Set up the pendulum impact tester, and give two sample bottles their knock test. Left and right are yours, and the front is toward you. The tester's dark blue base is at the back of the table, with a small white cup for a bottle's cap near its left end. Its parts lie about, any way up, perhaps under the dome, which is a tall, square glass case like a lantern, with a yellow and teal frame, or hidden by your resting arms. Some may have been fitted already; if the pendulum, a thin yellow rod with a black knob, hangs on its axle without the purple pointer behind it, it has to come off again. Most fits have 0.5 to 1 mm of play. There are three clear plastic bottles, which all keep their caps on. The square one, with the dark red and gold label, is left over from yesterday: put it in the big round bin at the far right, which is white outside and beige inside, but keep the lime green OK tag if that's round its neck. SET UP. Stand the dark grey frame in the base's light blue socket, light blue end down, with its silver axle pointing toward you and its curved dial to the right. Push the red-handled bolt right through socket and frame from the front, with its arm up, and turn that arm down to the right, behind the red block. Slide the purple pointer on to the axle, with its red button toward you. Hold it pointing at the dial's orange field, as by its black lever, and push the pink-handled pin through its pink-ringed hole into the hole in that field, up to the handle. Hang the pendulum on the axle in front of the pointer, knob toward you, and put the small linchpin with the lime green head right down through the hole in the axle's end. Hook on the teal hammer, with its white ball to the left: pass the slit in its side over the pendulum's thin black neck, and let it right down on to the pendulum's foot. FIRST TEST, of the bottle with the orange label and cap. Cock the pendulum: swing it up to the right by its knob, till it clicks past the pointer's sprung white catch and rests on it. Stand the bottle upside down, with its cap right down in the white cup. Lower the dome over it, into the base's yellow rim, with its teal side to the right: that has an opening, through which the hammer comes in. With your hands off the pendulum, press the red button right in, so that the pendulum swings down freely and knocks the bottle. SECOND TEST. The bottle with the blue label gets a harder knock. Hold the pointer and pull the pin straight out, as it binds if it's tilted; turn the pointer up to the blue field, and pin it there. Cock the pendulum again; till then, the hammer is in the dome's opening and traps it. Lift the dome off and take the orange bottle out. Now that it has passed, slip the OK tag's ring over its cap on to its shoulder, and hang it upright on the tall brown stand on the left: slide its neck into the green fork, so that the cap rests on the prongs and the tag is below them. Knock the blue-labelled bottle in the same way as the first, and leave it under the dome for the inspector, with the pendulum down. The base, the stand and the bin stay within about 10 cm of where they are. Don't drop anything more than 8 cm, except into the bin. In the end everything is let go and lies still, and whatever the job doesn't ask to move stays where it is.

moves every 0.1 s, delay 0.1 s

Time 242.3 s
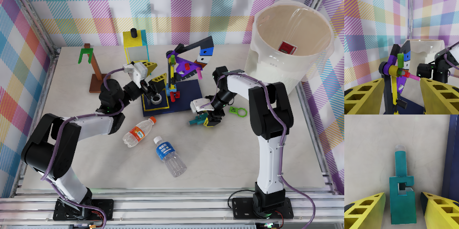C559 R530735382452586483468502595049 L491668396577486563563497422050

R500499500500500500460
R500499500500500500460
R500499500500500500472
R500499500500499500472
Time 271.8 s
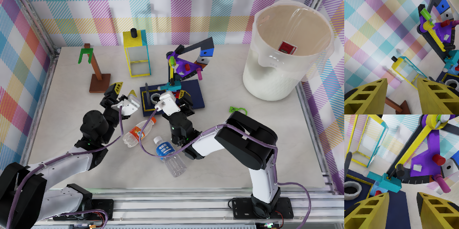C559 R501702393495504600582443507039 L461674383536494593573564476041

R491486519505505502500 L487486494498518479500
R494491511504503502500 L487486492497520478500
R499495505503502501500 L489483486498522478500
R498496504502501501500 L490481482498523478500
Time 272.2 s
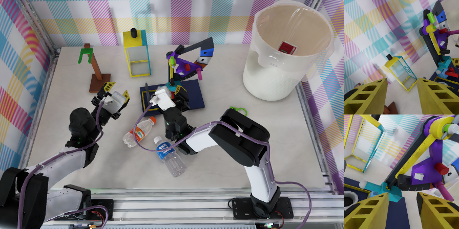C559 R499699396497501600582443503039 L454675383547494588580545461041

R498495503503501502500 L490483478496523480500
R498495503503501502500 L490484475495523481500
R498495503503501502500 L490487471493523483500
R498494502502501503500 L491491469492523485500
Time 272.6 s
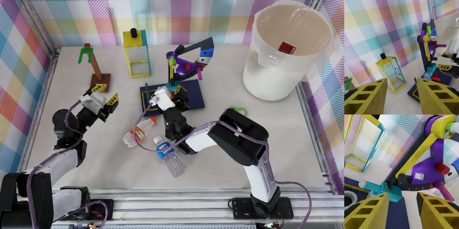C559 R499700397498501600582443502039 L448674379559492580580523444041

R499494501 L497491474495518490500
R500496500 L499492476496516493500
R500499500 L499493478496514495500
L495495480496511496500
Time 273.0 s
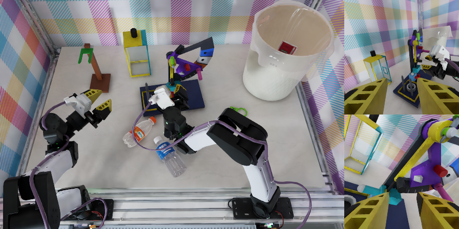C559 R498698397499499600583444501039 L445674372570492571572507431041

L496496483497509497500
L499496486499507498500
L498496488500506499500
L497497489500505499500
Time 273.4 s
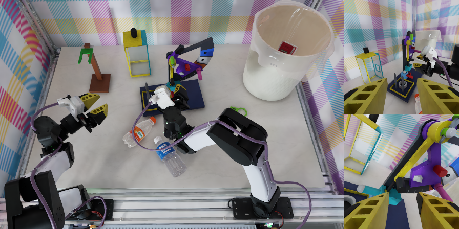C559 R498698397499499600583444501039 L444675368575493566566500425041

L495497490499504499500
L495499491498504499500
L496499493499503499500
L497499495
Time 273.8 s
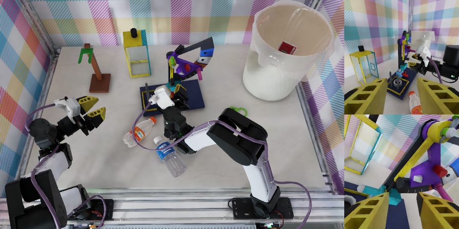C559 R498698397499499600583444501039 L443675365578494562562496422041

L498499498
L498499500
L497500501
L497500502
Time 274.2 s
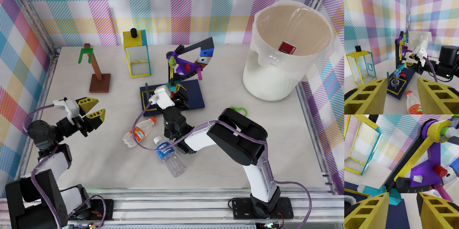C559 R498698397499499600583445500039 L443674364579494561561496421041

L497500502
L498500502
L498500502
L498500501
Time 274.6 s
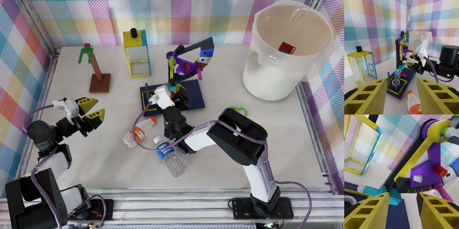C559 R498698397499499600583445500039 L443674364579494561561497421041

hold
hold
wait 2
R499500505
R499500509
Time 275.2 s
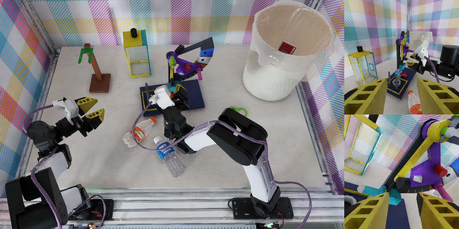C559 R498698398499499600584445500039 L442674364579494562561497421041

R499501512
R499505513
R498509511499498498500
R496511510499498497500
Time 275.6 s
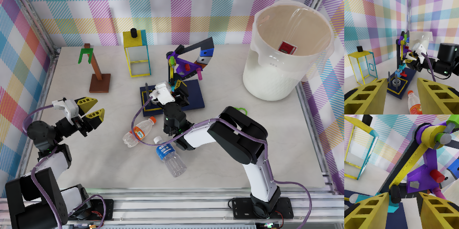C559 R499696401502497600585447497039 L442674364579494562561497421041

R495510509499497497500
R494507510499497498500
R495505507499497498500
R495505505499497498500
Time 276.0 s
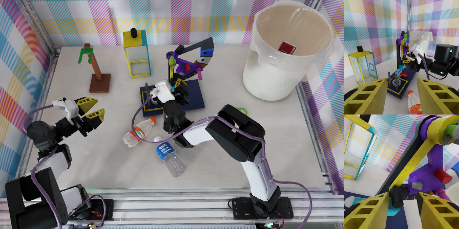C559 R499696404502497600585447496039 L442674364579494562562497421041

R495507502499496497500
R495508502498496497500
R495508502498497497500
R496508502498497497500
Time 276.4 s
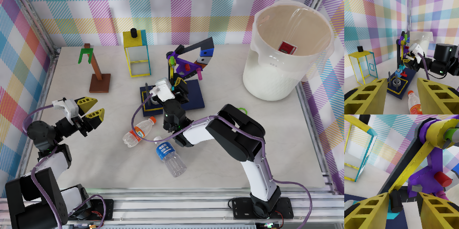C559 R499696404501497600585447497039 L442674365578494562562497421041

R496507501499497498500
R497505501
R499503500
hold
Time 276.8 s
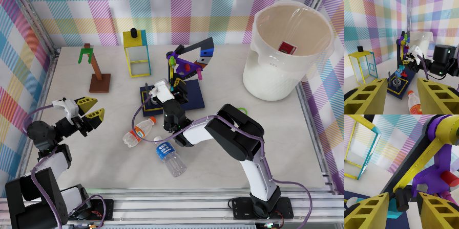C559 R498698405499498600584446500039 L442674365578494562562497421041

hold
hold
hold
R501500499500501499492
R501500500500501499492
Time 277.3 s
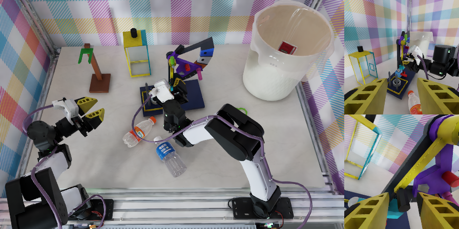C559 R498698405498498600584446500035 L442674365578494562562497421041

R501500500500501500484
R501500500500501500484
R501500500500501500484
R501500500500500500488
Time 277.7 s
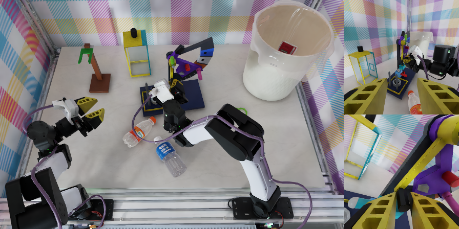C559 R498698405498498600584446500015 L442674365578494562562497421041

R500500499500500500490
R500500499500500500490
R501500499500501500494
R501500500500501500494
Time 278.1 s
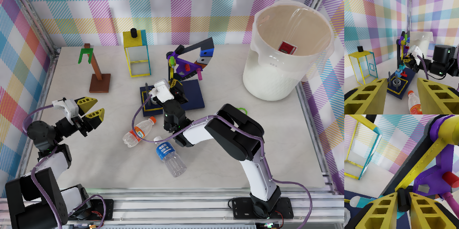C559 R497698405498498600584445501015 L442674365578494562562497421041

R501500500500501500494
hold
R505500500500501497490
R509500501500501493490
R517499502500501487490
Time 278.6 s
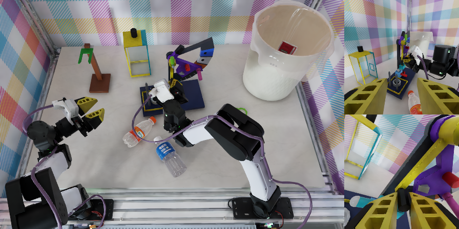C559 R497698405498498600583444501015 L442674365578494562562497421041

R525497504500501483490
R531495504500501480490
R531493504499501479490
R527493503499502481490
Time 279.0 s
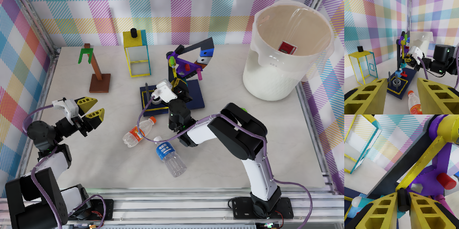C559 R503698406496498600573432501014 L442674365578494562562497421041

R524492503499502484490
R522491503499502486490
R523490503499503488490
R523490503499504490490
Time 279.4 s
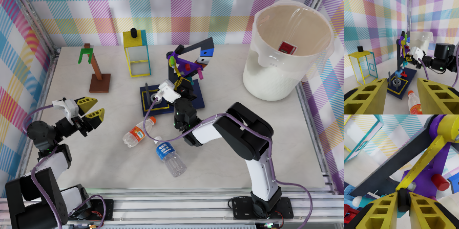C559 R507697406495498600563422502014 L442674365578494562562497421041

R523488504499504489490
R525486504499504488490
R524487504500504491490
R521488504500504495490
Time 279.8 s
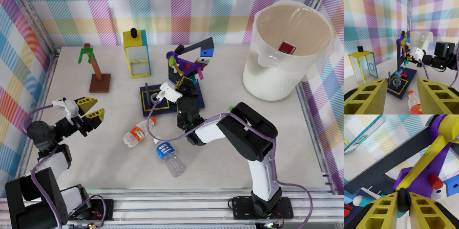C559 R509696406494499600555416503014 L442674365578494562562497421041

R518489503500504497490
R518489503500505499490
R518489503500505499490
R518489503500505500490
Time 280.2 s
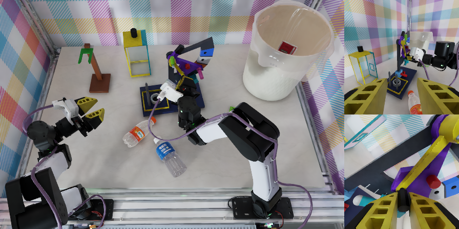C559 R509696406493500600552415503014 L442674365578494562562497421041

R517490503501504500490
R511494501501503501490
R504499499
R502500499
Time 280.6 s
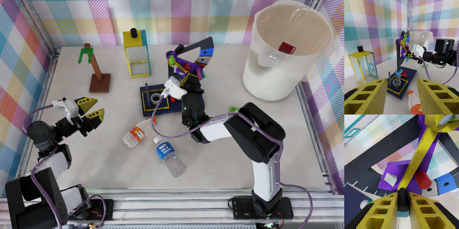C559 R513693407496499600552415502014 L442674365578494562562497421041

R502500499
R502500499
R502500499
R502500499
R502500499
R502500499
R502500499
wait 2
R500501499500502504524
R497503499499501507524
R493504499498500510517
R483504499499495512500
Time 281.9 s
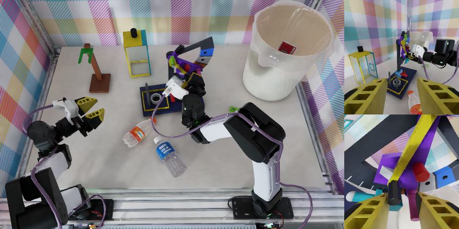C559 R517694407505500600555417498036 L442674365578494562562497421041

R478503500499492510500
R477501501500490507500
R476500501500490504500
R476500501500490503500
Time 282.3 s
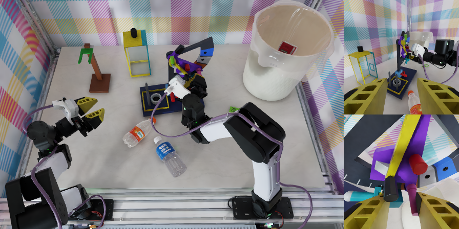C559 R518695407507501600560420496036 L442674365578494562562497421041

R476500501500489503500
R476500502500490503500
R477500502500490502500
R478500502500490501500
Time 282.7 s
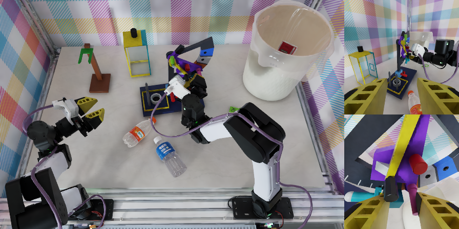C559 R517695407507501600561421497036 L442674365578494562562497421041

R481500501500491501500
R484500501501492501500
R488502501500494500500
R493503500500496499500
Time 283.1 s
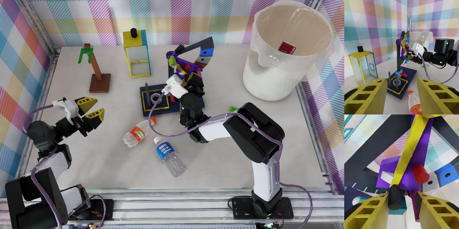C559 R513694407501501600563422500036 L442674365578494562562497421041

R497503500
hold
hold
R502499499
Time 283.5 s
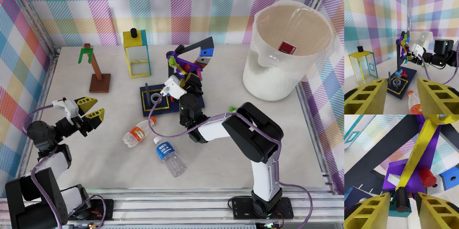C559 R512695407498502600562422502036 L442674365578494562562497421041

R502499499
R502499499
R502500499
R502501499
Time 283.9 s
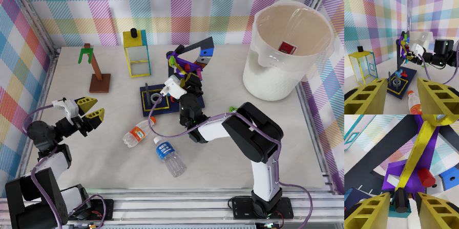C559 R512694407498501600563422502036 L442674365578494562562497421041

R502501499
R502502499
R502502499
R501502492 L502505500497499503540
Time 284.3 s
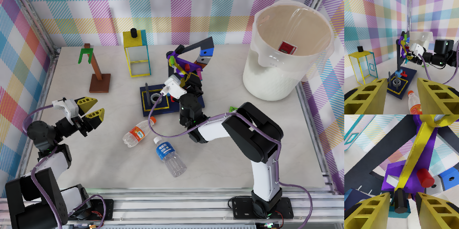C559 R512694407498500600563422501036 L442674365578494562562497421041

R501502485 L504511499494499506540
R501501476 L508520498489498510523
R503496471 L509529500485497513500
R506489469501503502500 L511537501480497515500
